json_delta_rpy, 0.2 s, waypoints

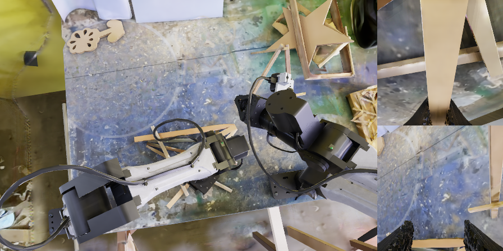R 222 -154 155, 64 34 -69, -17 -81 -56, 45. L 52 9 32, -23 21 -95, -76 -65 4, 13. Camera 52 16 820, 20 -3 -98, -15 -99 0

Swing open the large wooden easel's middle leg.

{"right": {"position": {"x": -12.1, "y": 52.5, "z": 20.0}, "rotation": {"roll": 8.9, "pitch": 22.7, "yaw": 12.0}}, "left": {"position": {"x": 1.5, "y": 9.9, "z": 60.0}, "rotation": {"roll": -12.1, "pitch": -24.5, "yaw": -12.2}, "grip": 0.00}}
